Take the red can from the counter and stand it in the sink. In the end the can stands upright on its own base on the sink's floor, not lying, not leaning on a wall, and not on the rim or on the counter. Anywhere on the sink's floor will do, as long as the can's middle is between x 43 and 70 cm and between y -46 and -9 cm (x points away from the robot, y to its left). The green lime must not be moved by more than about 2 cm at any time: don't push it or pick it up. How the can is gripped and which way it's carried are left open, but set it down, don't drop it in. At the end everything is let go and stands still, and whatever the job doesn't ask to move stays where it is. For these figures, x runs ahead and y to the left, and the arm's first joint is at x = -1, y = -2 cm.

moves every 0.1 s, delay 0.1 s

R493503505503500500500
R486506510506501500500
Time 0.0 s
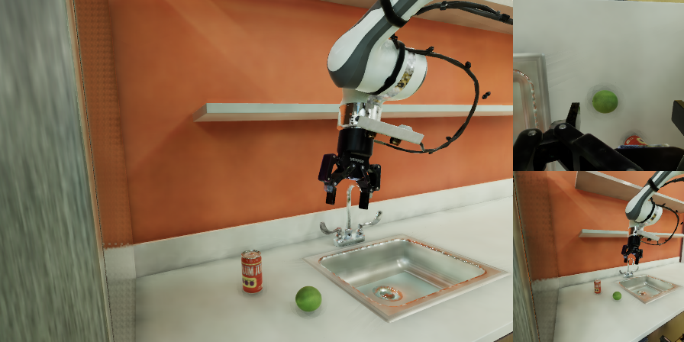C508 R546545396482597481411476462083e602440304

R474511519511502499500
R464516525513503499500
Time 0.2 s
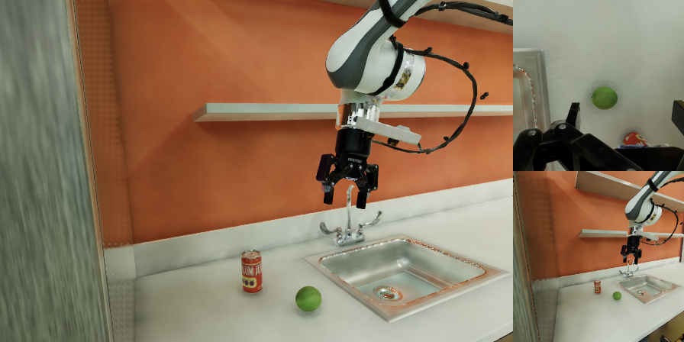C508 R544545398482597484411477461083e601440304

R453522532515503498500
R447527537517503497500
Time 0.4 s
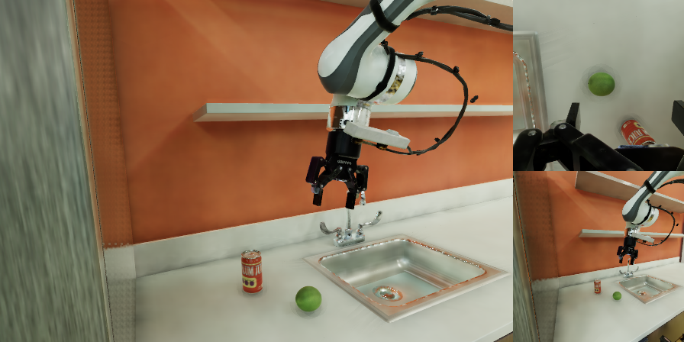C508 R538547402481598491410479461083e600440306

R442529542518503497500
R438529546518503498500
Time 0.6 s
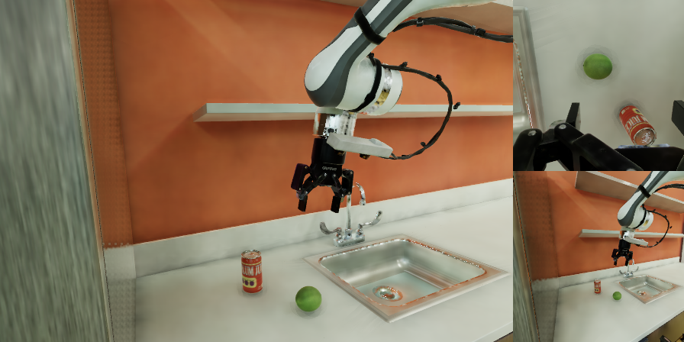C508 R530550407482598501410484460083e596440310

R436529549517503498500
R435530551517504499500
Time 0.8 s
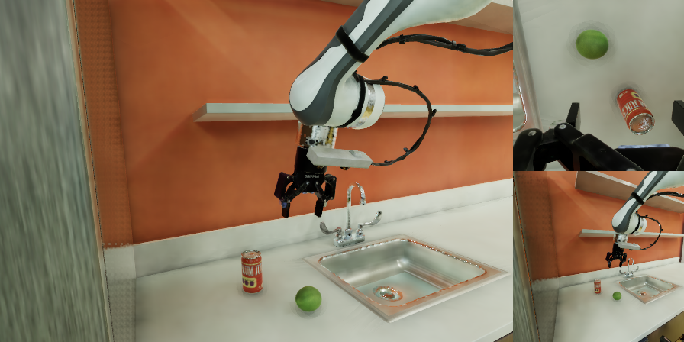C508 R521555412484598510409489460083e592441316

R437532550516504499500
R439535549515503500500
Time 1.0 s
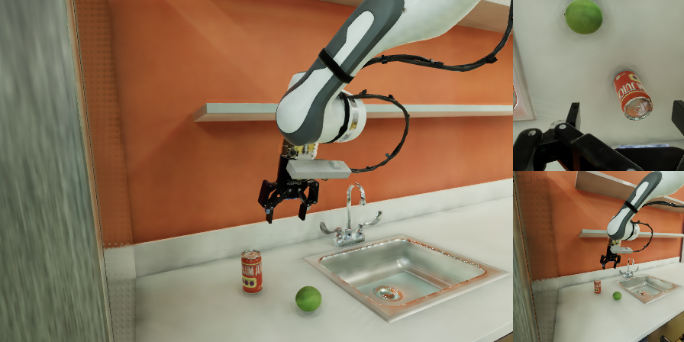C508 R512559419485597519408494460083e586443323

R447535542512503500500
R456535537510503500500
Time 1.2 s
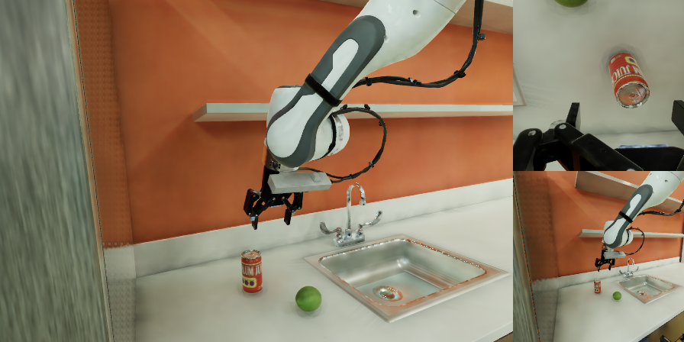C508 R504564424486595527408497461083e580446330

R470530528507502500500
R480524521505501500500
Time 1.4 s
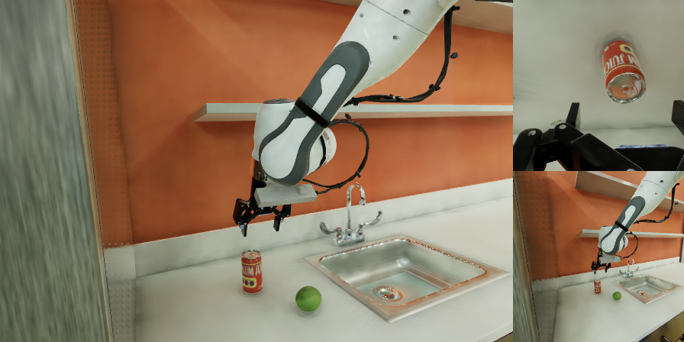C508 R498569429487594531408499462083e575450335

R489514515503501501500
R494505510
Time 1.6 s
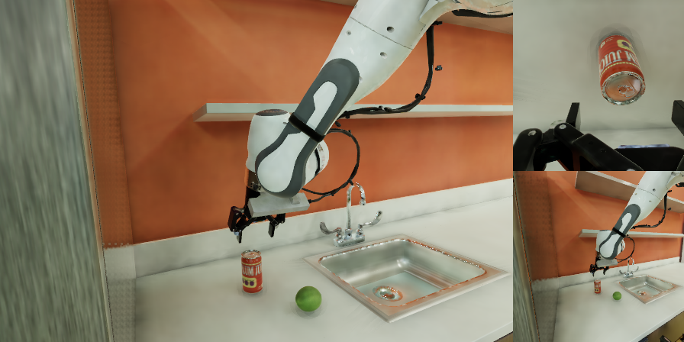C508 R495574431487594532408500462083e572453338

R497499507
R498497505
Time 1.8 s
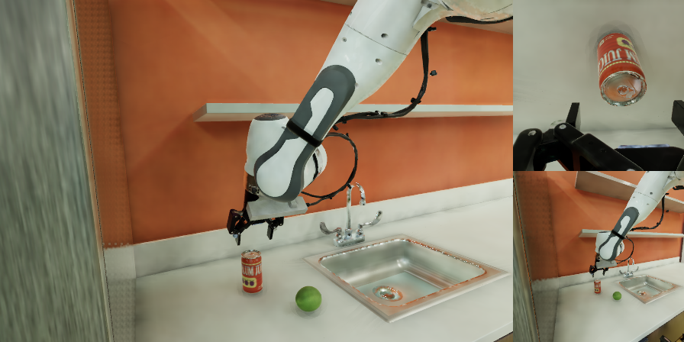C508 R494575432487594533407500462083e571454339

R499497504
R499498503
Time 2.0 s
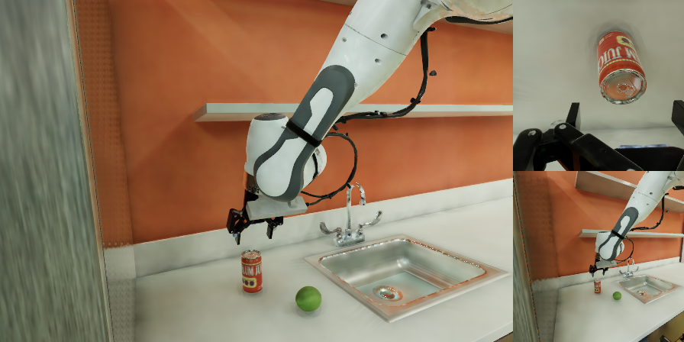C508 R494574432486593533407500462083e571454340

R500499502
R500499502
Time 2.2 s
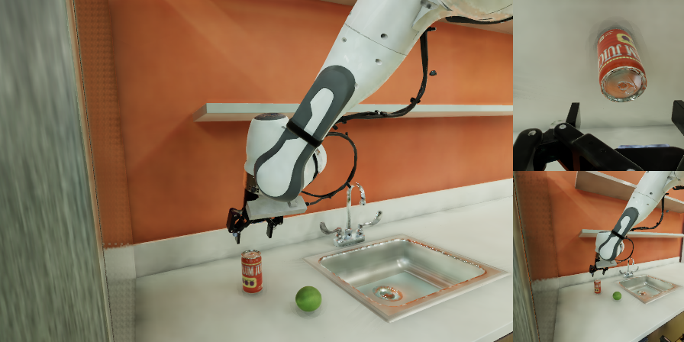C508 R494574433486593534407500463083e571454340

hold
hold
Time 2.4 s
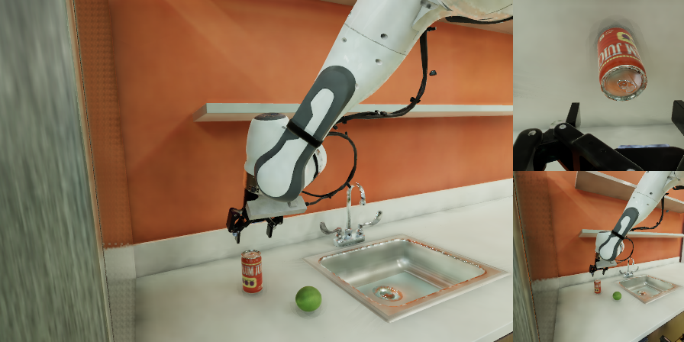C508 R494574433486593534407500463083e571454340

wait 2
R498507501
R497514502
R495527503
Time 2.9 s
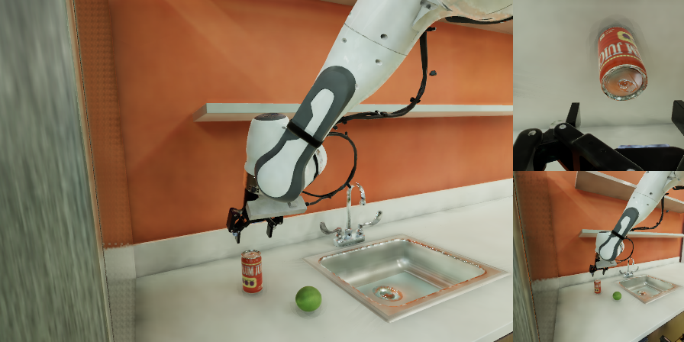C508 R494574433486593534407500463083e570454340

R494537505
R495543505
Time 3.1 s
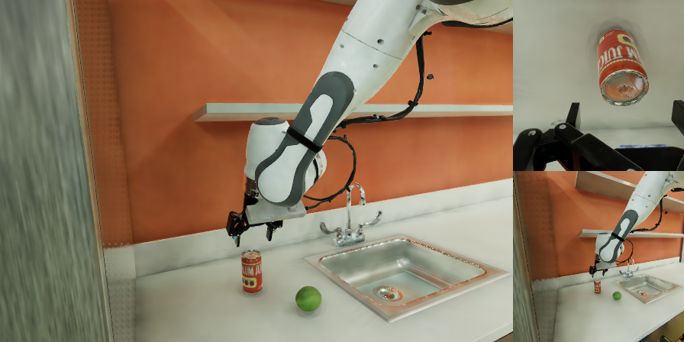C508 R494578433486593534407500463083e569455341

R495545505
R496537504
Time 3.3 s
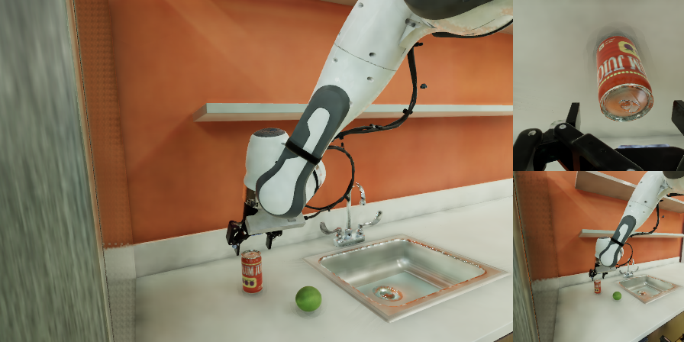C508 R493584433486593534407500463083e566458343

R497529504
R497519504
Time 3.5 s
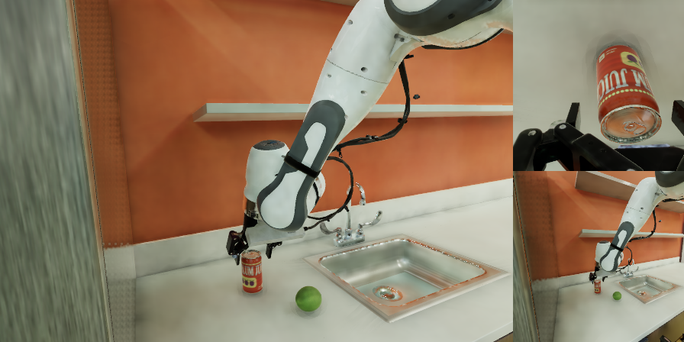C508 R493590433486593534407500463083e564461346

R498512504
R498506503
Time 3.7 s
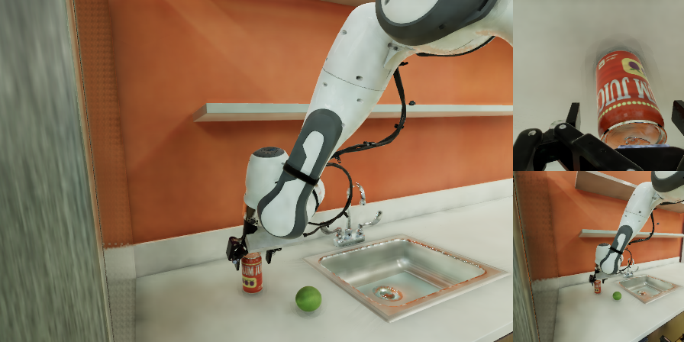C508 R493593434486593534407500463083e562463347

R499502502
R499501501500500500460
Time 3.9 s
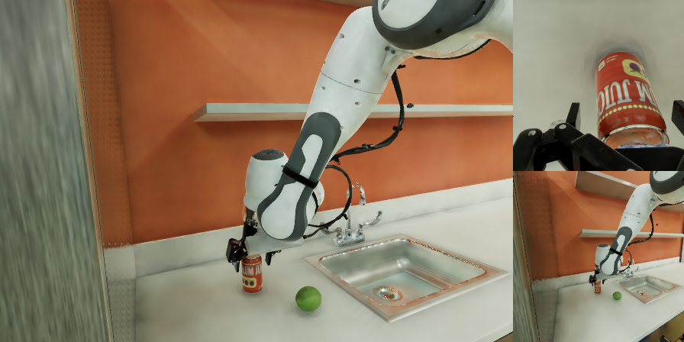C508 R493594434486593534407500463083e562464347

R500500501500500500460
R500500501500500500460
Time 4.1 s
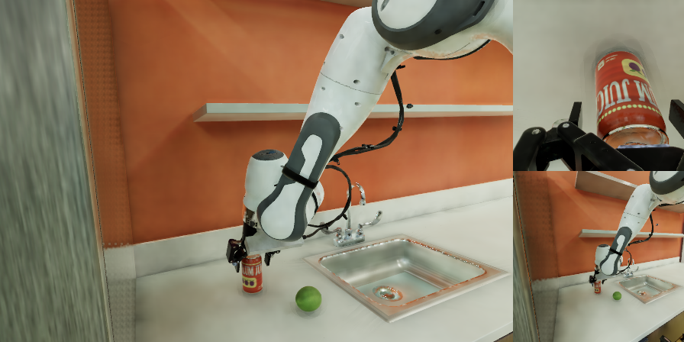C508 R492594434486593534407500463075e561464347

R500500501500500500460
R500501501500500500460
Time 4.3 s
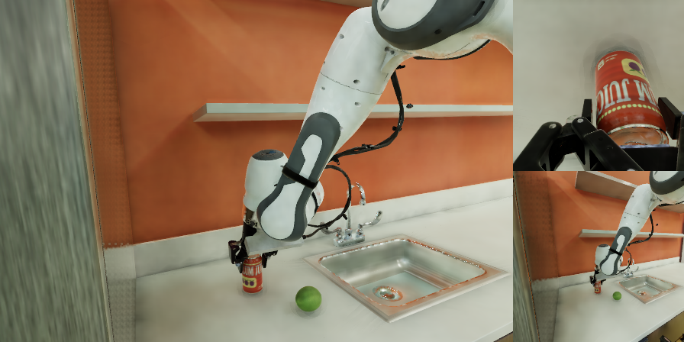C508 R492594434486593534407500463059e561464347

R501501501500500500460
R501501501500500500460
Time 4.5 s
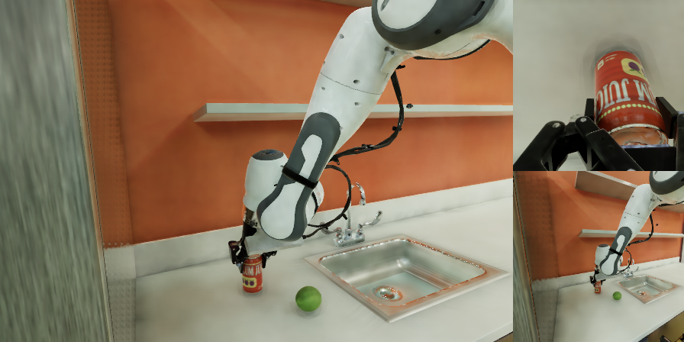C508 R492594434486593534407500463057e561464347

R501501500500500500460
hold
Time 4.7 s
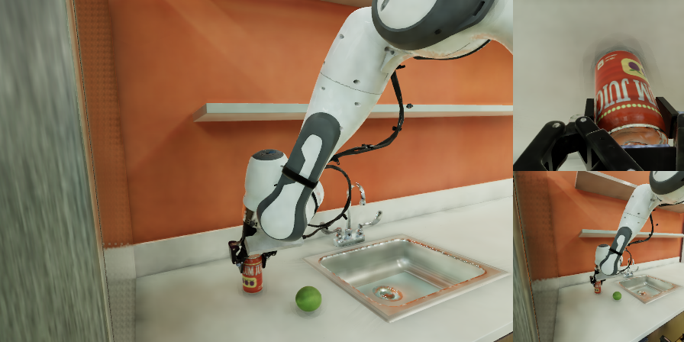C508 R492594434486593534407500463057e562464347

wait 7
R501492500
R501483500
R506467500
R511450501
R528437501
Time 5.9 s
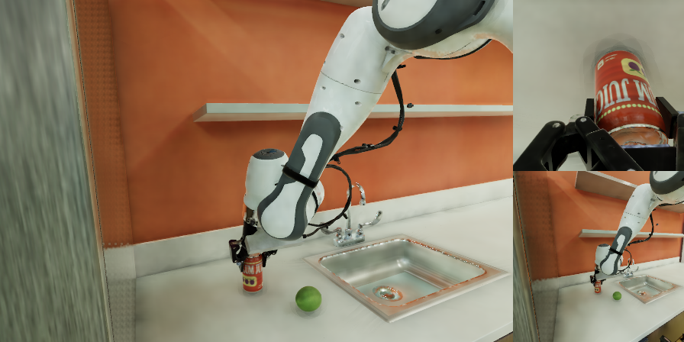C508 R493593435486593535407500463057e562463347

R544430498
R565442494
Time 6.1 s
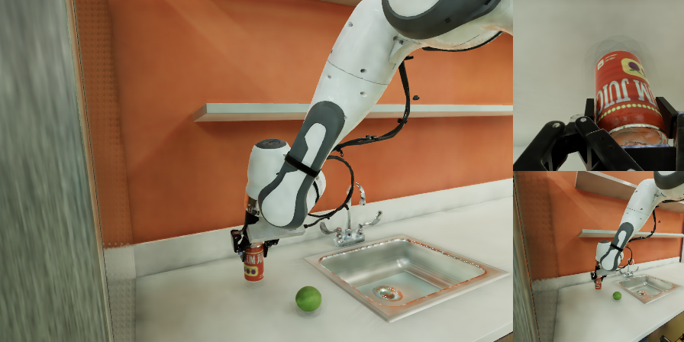C508 R495586438485592536407500464057e566460346

R579456489497499498490
R587473486497498498490
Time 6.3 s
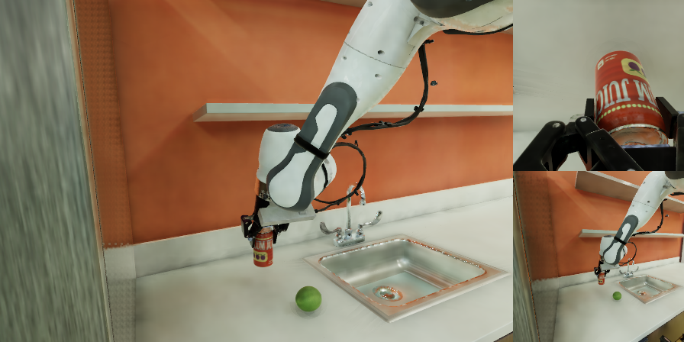C508 R504578441486592537407500464057e572455343

R587483485497498499490
R585487486498498500490
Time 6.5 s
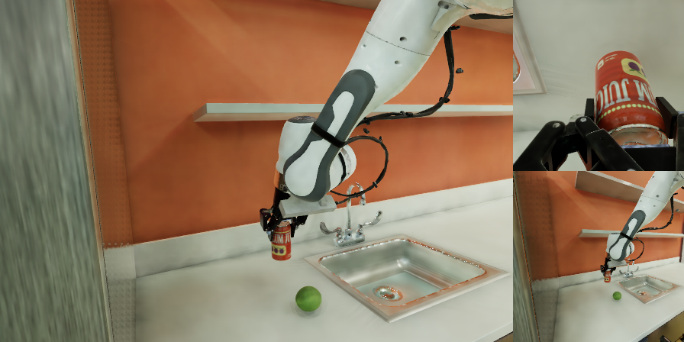C508 R517576441487593535406501465057e578452341

R581487488
R579487490500497501490
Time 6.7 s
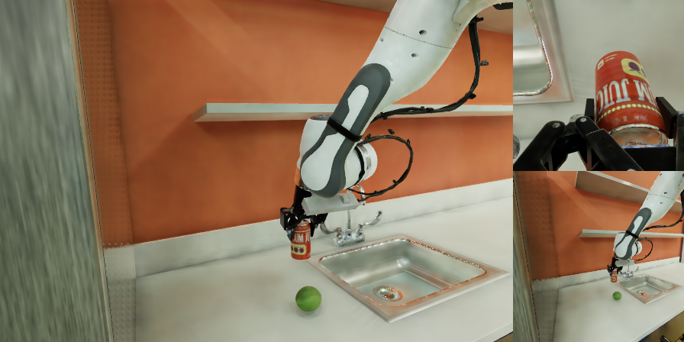C508 R530576442488593534406501465057e583449339

R578486491501497501490
R577489493501497501490
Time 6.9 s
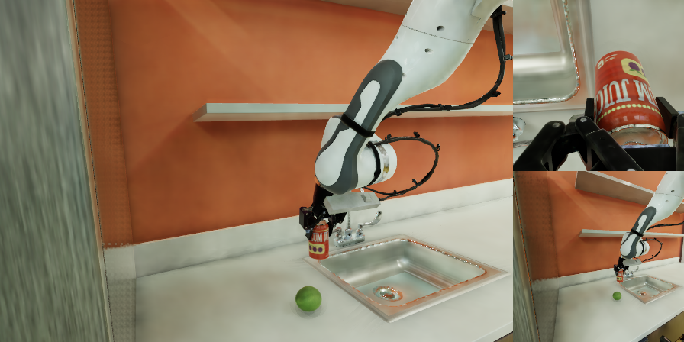C508 R543576442488594533406500465057e587448337

R576492494502497501490
R573503495502497501490
